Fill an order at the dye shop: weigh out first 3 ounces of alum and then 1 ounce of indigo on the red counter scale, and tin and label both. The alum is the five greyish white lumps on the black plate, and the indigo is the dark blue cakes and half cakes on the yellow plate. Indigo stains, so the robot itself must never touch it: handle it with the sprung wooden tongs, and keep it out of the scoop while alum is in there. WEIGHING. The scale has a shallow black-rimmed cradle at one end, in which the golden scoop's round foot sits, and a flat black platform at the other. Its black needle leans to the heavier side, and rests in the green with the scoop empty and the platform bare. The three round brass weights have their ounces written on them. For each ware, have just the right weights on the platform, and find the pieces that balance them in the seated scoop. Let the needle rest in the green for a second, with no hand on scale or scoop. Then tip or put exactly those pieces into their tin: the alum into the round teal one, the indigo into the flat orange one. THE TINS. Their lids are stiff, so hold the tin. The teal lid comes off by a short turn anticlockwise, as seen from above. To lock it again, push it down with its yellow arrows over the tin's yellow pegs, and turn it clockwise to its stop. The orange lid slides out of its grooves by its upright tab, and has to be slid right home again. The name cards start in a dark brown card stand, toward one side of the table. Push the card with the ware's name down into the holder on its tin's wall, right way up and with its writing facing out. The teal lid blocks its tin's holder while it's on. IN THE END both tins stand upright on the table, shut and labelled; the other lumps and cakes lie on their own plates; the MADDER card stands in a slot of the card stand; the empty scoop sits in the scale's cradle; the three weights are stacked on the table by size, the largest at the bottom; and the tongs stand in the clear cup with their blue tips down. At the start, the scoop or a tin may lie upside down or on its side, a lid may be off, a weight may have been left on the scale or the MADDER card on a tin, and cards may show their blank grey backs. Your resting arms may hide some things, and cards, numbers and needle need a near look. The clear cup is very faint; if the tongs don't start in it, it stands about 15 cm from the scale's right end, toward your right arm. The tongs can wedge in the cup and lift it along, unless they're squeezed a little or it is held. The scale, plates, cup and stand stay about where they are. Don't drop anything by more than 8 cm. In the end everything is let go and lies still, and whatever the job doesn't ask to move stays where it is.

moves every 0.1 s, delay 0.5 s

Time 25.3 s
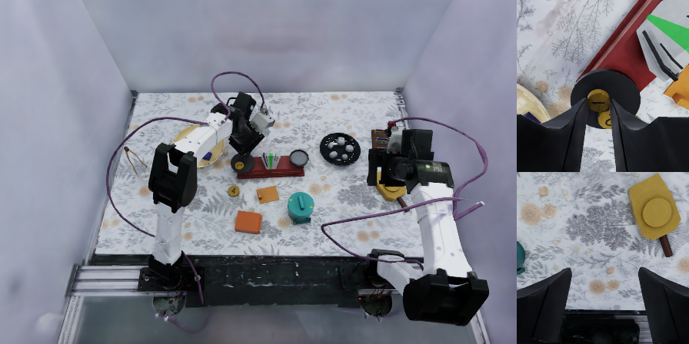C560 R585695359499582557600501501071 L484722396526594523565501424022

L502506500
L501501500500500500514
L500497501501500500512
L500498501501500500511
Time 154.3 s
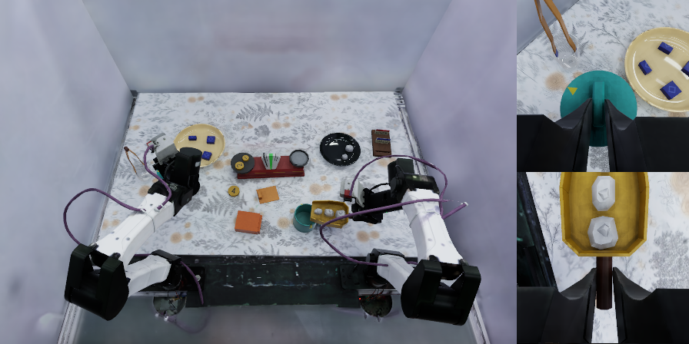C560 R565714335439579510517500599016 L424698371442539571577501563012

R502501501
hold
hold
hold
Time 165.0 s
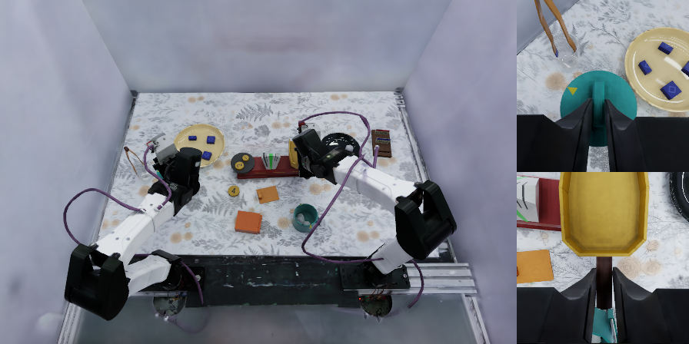C560 R533716377492579561599498516016 L424698371441539571577501563012

R500506499
R501506499
R501506499
R501506499
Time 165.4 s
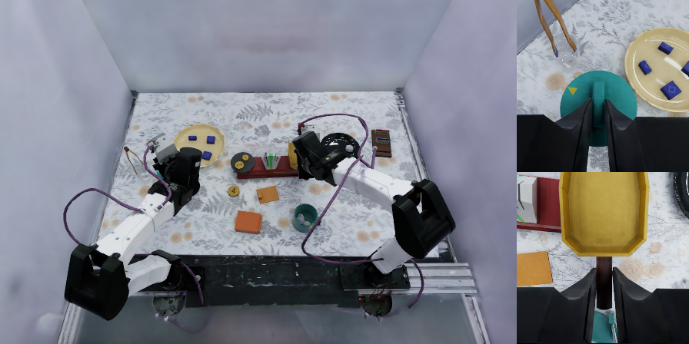C560 R532717379490578562599500516016 L424698371441539571577501563012

R501505498
R501503498498500500514
R501502498499500500512
R500501498499500500511
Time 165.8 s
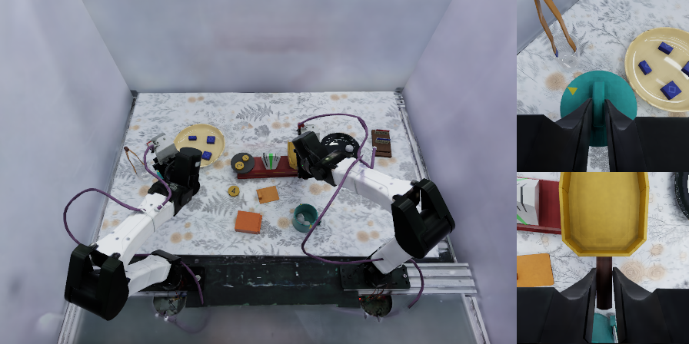C560 R532717379490577563599500516016 L424698371441539571577501563012

R502500499
R502498501
R502498501
R502498501
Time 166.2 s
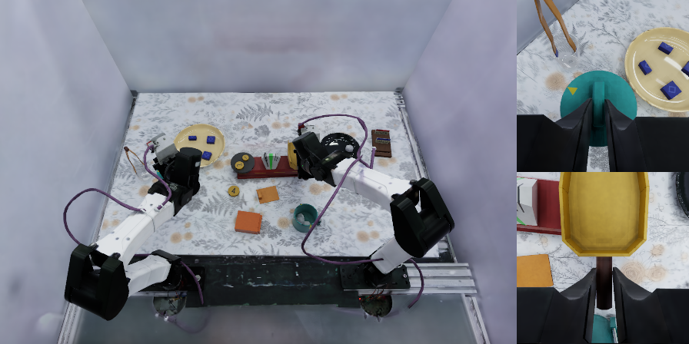C560 R531718379488578561599501517026 L424698371441539571577501563012

R501498502
R501498502
R501498502
R501497502
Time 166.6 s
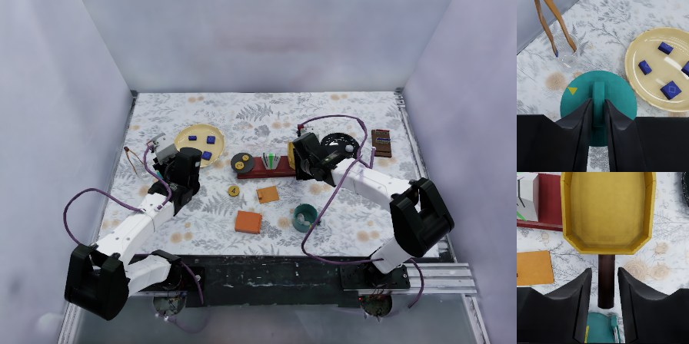C560 R532719378488579561599501517027 L424698371441539571577501563012

R501498502
R501498502
R500498502
R500498502
R499498501
R499498501
R499498501
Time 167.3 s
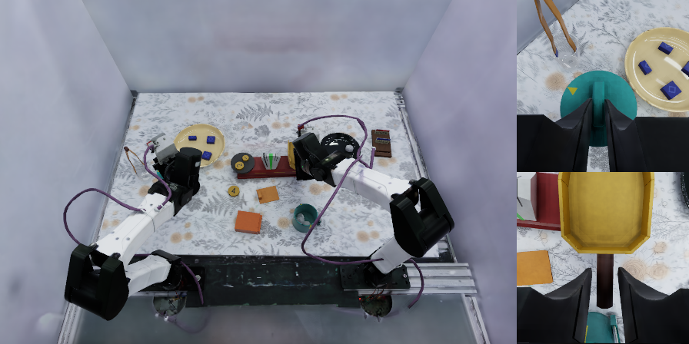C560 R532719378489579561599501517027 L424698371441539571577501563012

R499498501
R499498501
R499498501
R499498501
R499498501
R499498501
R499498501
R499498501
R499498501
R499498501
R499498501
R499498501
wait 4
R497484504502500502500 L510499496501504500490
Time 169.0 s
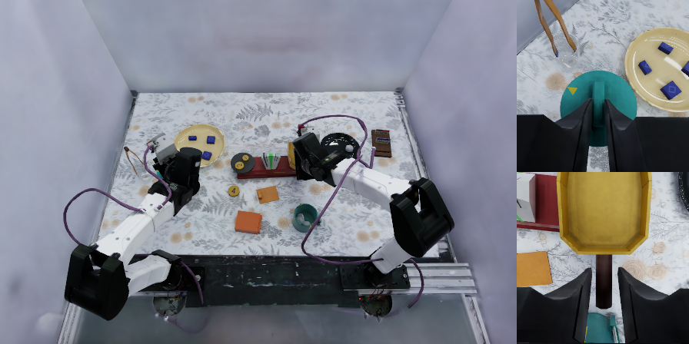C560 R532718378490578561599500516027 L424698371441539571577501563012

R494468508504500503500 L520498493501509500490
R495457506504499503500 L541500485501517499490
R498454502503499502500 L556504478501523500490
R506457488502489502500 L564508473499527500490
R512461478501479501500 L564511472499526501490
R517482466500465501500 L561512472498525501490
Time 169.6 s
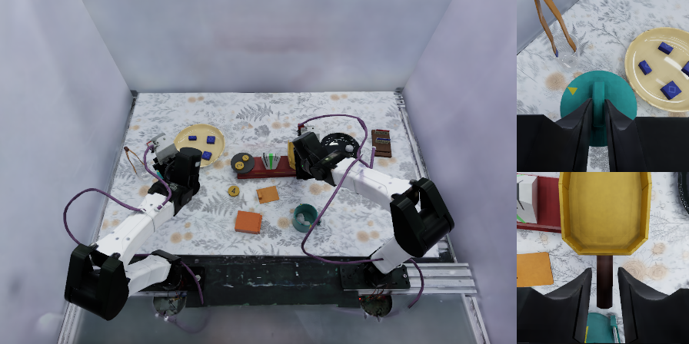C560 R531716379489578562599501516027 L426698371443539572579500562012

R517503458500454500500 L561512472499525501490
R513525453500445500508 L560512472499525502490
R507535455501440501508 L561512473499525502490
R500531459504437505517 L565508476500525500490
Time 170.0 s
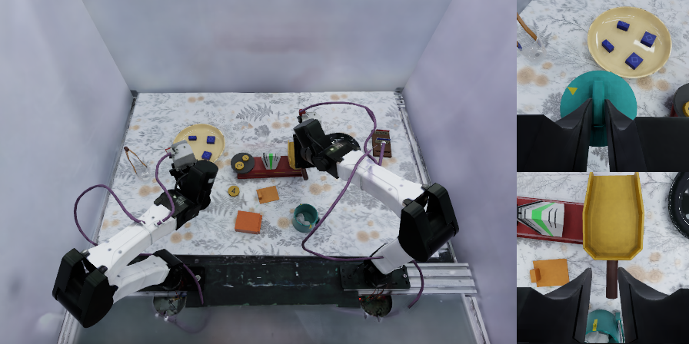C560 R531701381483573566598505520027 L446698365467538586593498536012

R496526461507435508512 L569503478501526498490
R494520463510434510523 L574497478502528496490
R494516463511433511516 L579491477503530495490
R496523458509433512527 L582490476503531494490
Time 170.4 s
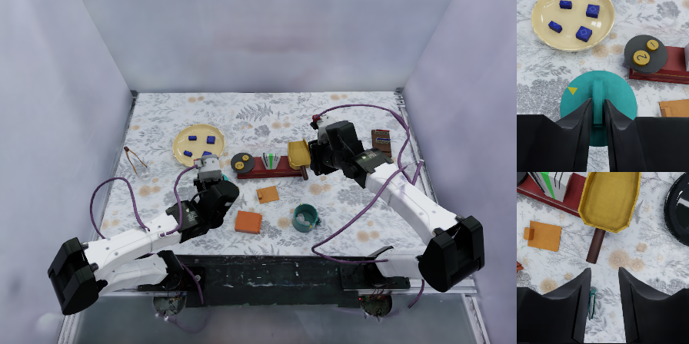C560 R540701370460574555585507553034 L467701357493539592600500508012

R499528453506434512517 L585488475502532494490
R499532453506437514524 L584488475502532494490
R500537453506439516514 L583488474502532494490
R499545454503451516512 L573491476502529494490
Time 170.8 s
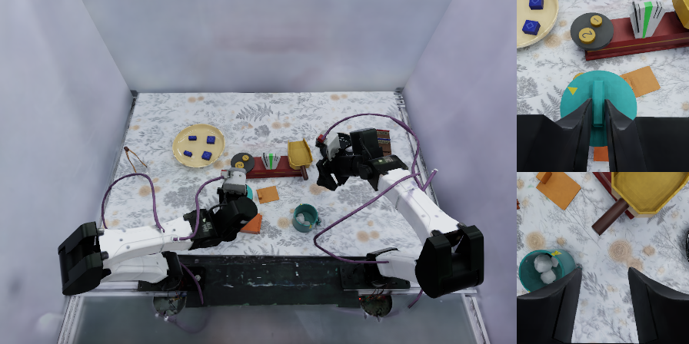C560 R544706364434569532547504588059 L486704350516540590598502482012

R497551452499462515500 L564494478502526494490
R493539460498474514500 L543503482502520495490
R489523467498484512500 L526510486501514497490
R488506478499491510500 L516505489501510497490
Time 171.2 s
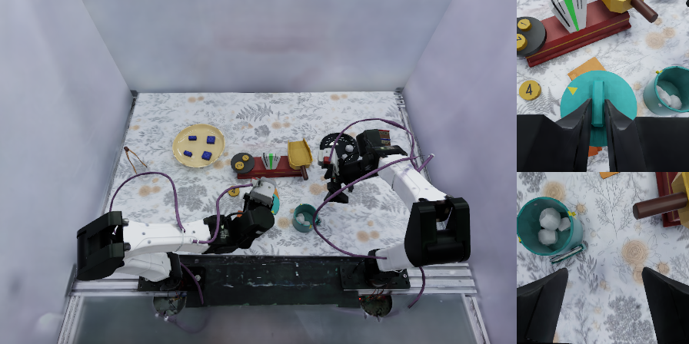C560 R547716357426567498499503600087 L507706343540540582590501456012

R489501481497495509500 L509504491501507498490
R490501481495498508500 L507501492501506498490
R491501480494499508500 L507500493501505498490
R491501480493500507500 L507501493500505499490
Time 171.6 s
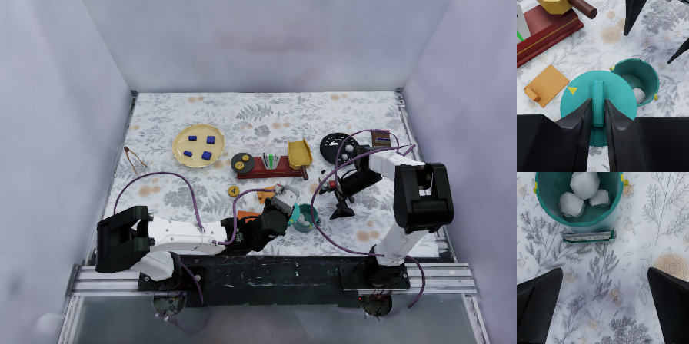C560 R549731349426563475469502595090 L519709339554540574581501441012

R491500481493500507500 L506501493500505499490
R491499484494500507500 L505501494500504499490
R493498490495500505500 L503501496
R495498492496500504500 L502501498
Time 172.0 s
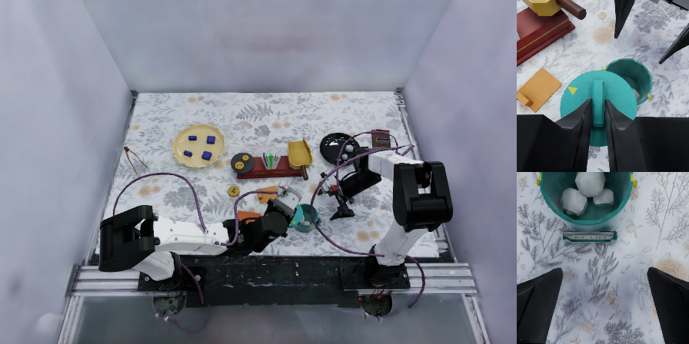C560 R549731349426563474466498594090 L520710339556539573579500439012

R497498494497500502500
R499498496
R500499497
hold
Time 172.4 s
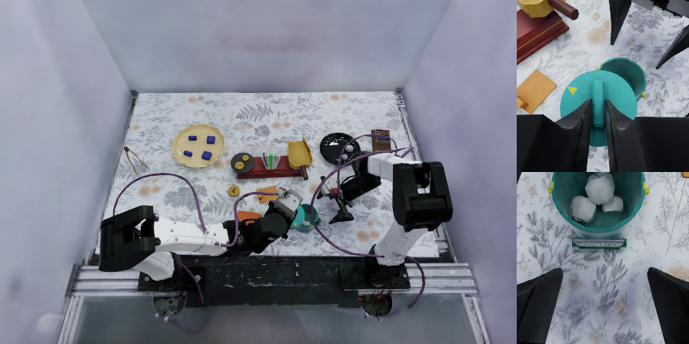C560 R547732346423558472466499594090 L521710337559539571577500436012

hold
hold
hold
R498502500 L503496502
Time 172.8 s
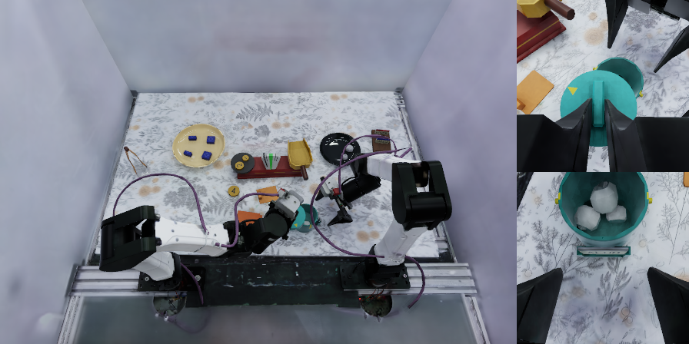C560 R547731344422555471466501594090 L522710337559539571577500436012

R495505499 L508493504500499498490
R492507498 L511494505
R490509500 L514492506
R490508503 L517489507500500497490
R489508505502503500500 L519486507500500496490
R490506507503503500500 L516489506500500497490
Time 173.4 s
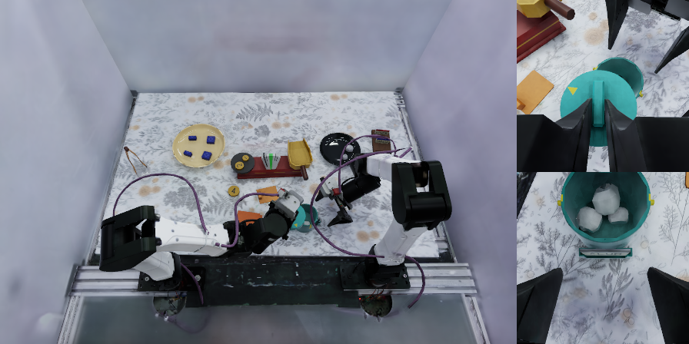C560 R546731343422555470465502594090 L522710337559539571577500436012

R491505508503503500500 L511494506500500499490
R493503509503503501500 L507495505
R495501509503503501500 L506493505
R497499509503503501500 L506490506
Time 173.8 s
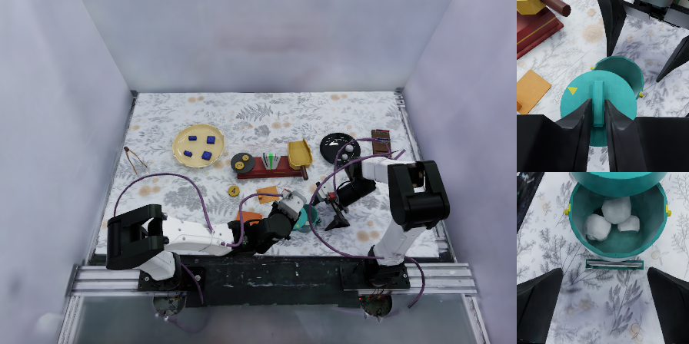C560 R543734340424555467463504593090 L524712338559540570576501436012

R498499508503502501500 L506489506501500497490
R498499507503502501500 L506489506501500497490
R498499507503502501500 L505490505
R498499506503502501460 L504492504
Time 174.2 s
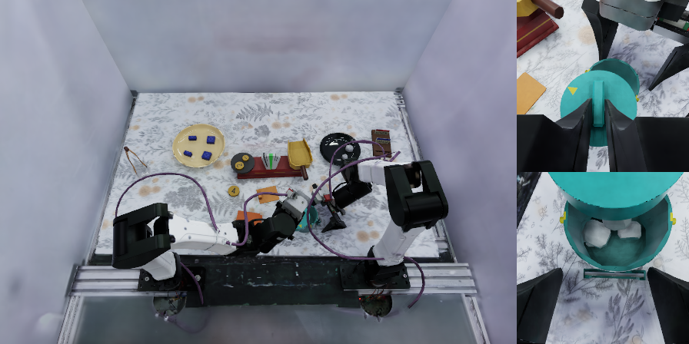C560 R542736340424556468464504593090 L526713338559542570576501435012

R499498505502501501460 L502495502
R499498504502501500460 L501498501
R500498502501500500460
R500498501501500500460
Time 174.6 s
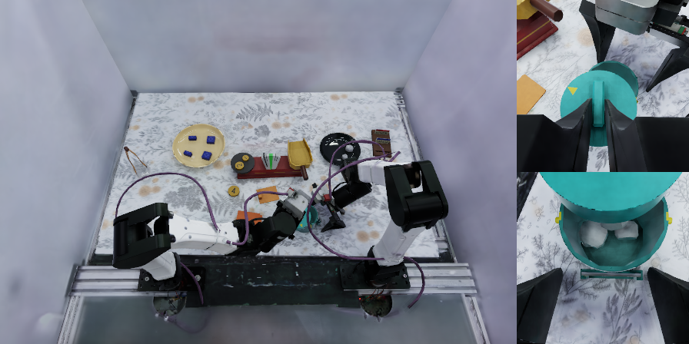C560 R541736341423556469465504593090 L527712339559541570576501435012

R500498500500500500460
R500499500
R500501499
hold
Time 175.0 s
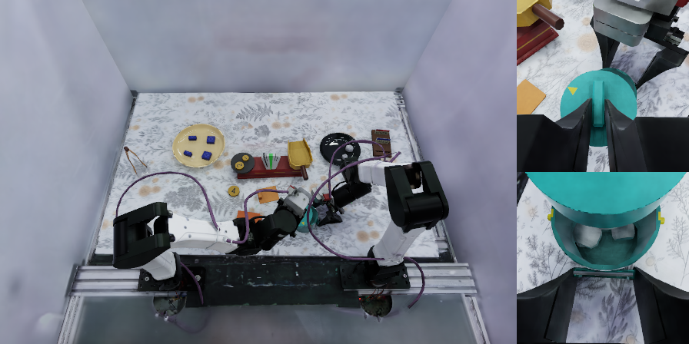C560 R541736342423556471466502594058 L527710339560540570576500435012

hold
hold
hold
L506497502500500499490
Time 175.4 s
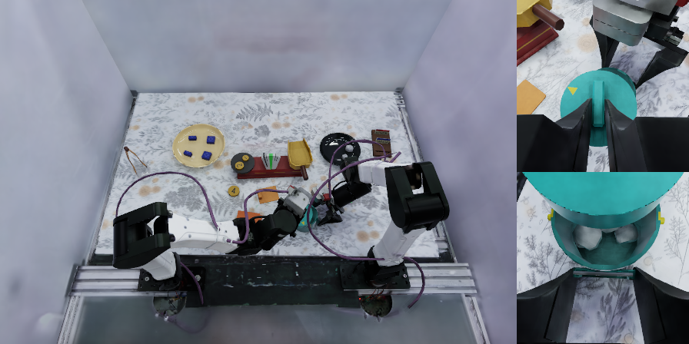C560 R541736342422556471466501594058 L527710339560539570576500435012

L512493504500500498490
L516493506
L517495506501501498490
L515500506
L514503505
L510504504
L506505502
L500508500500501500490
L497511499500501501490
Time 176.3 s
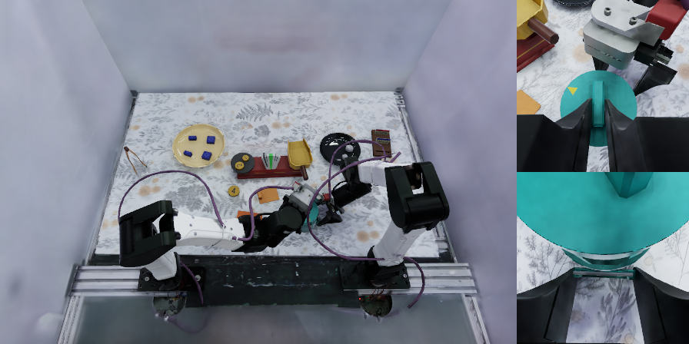C560 R541736342422556471466501594058 L532708341561538570576499435012

L495511499
L494512498499501503490
L493513498499501503490
L493514498499500504490
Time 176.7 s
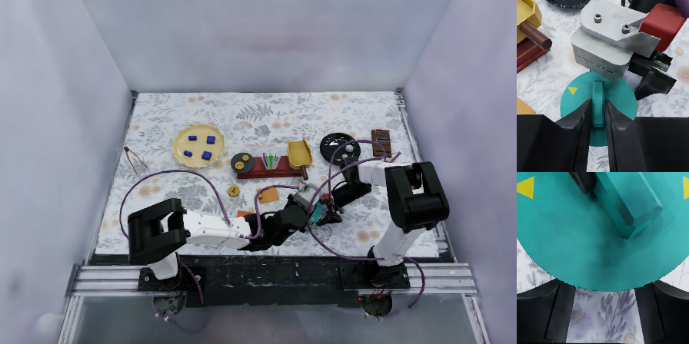C560 R541736342422556471466501594058 L535710342561537570576499435012

L492514498499500504490
L492514498499500504490
L493513498499500503490
L495508499
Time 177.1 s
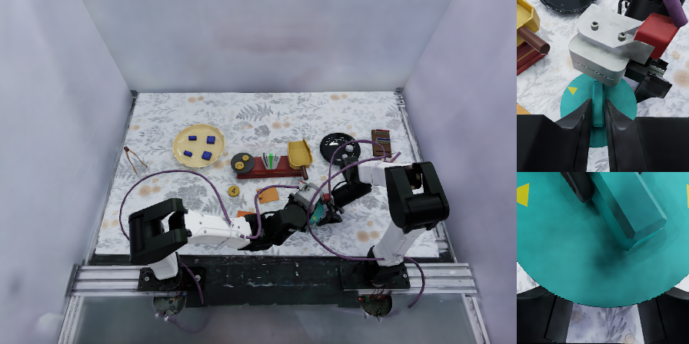C560 R541736342422556471466501594058 L536709342562536569575498434012

L498503499
hold
hold
hold
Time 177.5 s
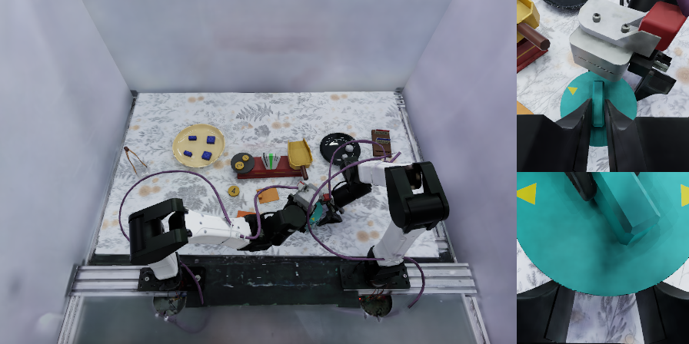C560 R541736342423556471466502594058 L534711342561538569575499434012

L501500500
L501501500
L501503500
L501506500
L500508499
L500509499
L501507499
L501507499
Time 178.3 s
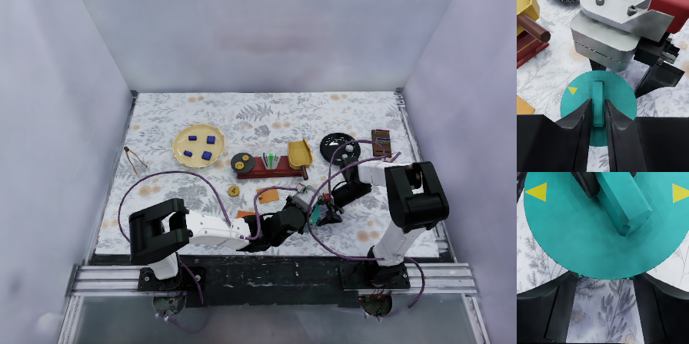C560 R541736342423556471466502594058 L534712342561538569575499434012

L501507499
L500508499
L500508499
L500508499
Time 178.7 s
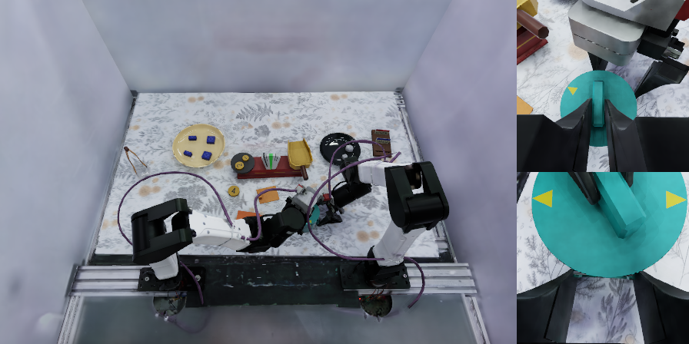C560 R541736342423556471466502594058 L534714342561538569575499434012

L500508499
L500508499
L500508499
L500508499
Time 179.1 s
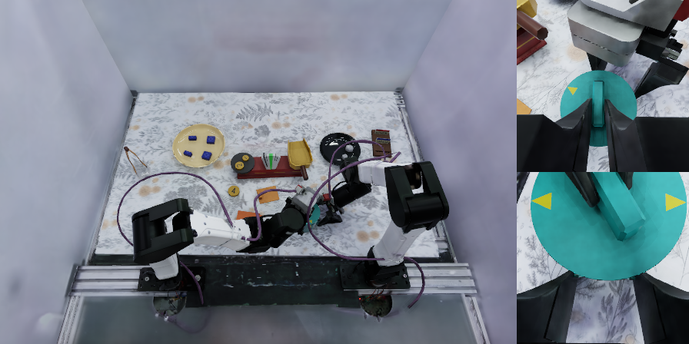C560 R541736342423556471466502594058 L534714342562537569575499434012

L500508499
L500508499
L501506498
L501504497
L502501497500500501490
L502498496
L502497496500500500490
L503496496
L502496497
L502496497
L502496497
L502496496
L502499496
L501503497
L500506498500500501490
L498510499
L498510500
L498509499
L499506499
L499504499
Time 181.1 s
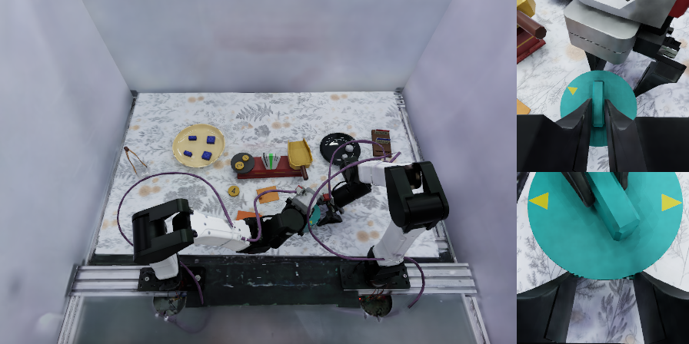C560 R541736342423556471466502594057 L534715341562538569575499433012

L499504499
L499504499
L499504499
L499503499
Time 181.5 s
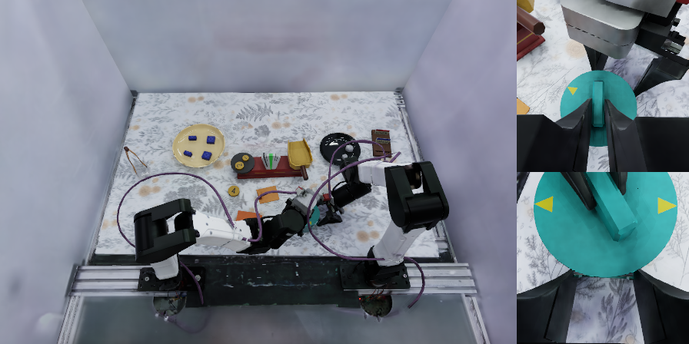C560 R541736342423556471466502594057 L534716341562538569575499433012

L500504499
L500504499
L500504499
L500504499
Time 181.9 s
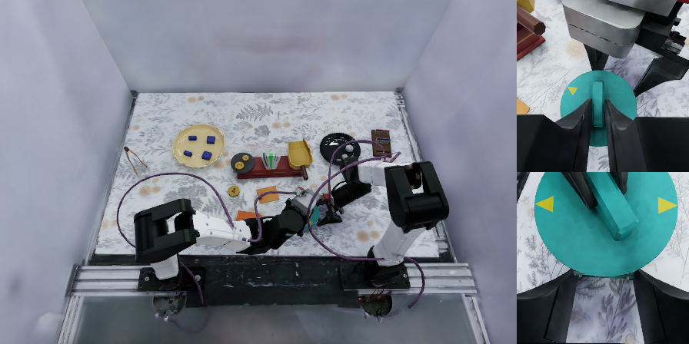C560 R541736342423556471466502594057 L534716341562537569575499434012

L500503499
L500503499
hold
L499502500499500501490
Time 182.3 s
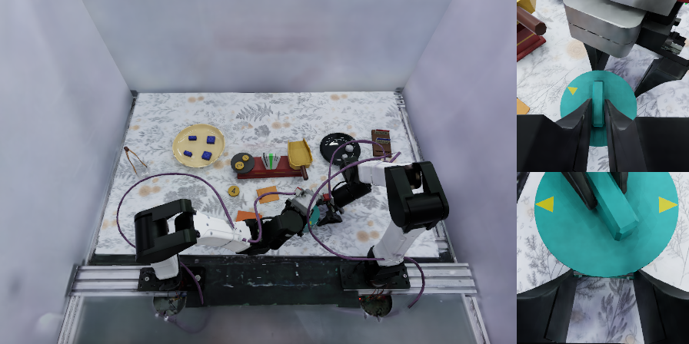C560 R541736342423556471466502594057 L534716342561537570575499434012

L499503501
L499506501
L500508501
L500510501
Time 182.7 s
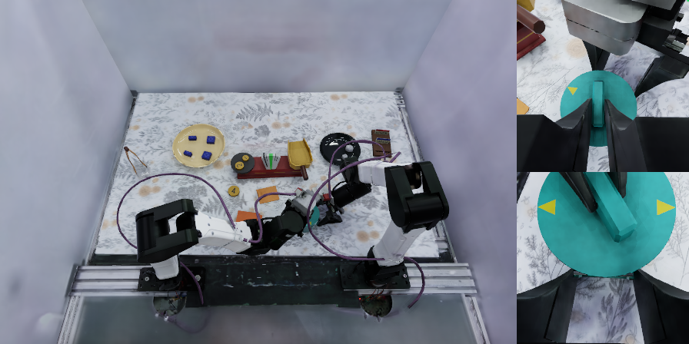C560 R541736342423556471466502594057 L534717341561537570575500434012

L500508501499500501490
L500504501
L500504501
L500504501
L500504501
L500503501499507500490
L500501500500513500490
